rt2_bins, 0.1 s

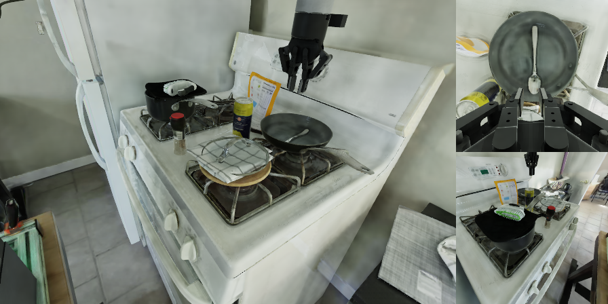R 720 2 213, -1 0 -100, 15 -99 0, 22. Camera 245 -358 373, 50 67 -55, 82 -57 4

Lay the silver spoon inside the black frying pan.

0 127 128 131 128 128 128 189
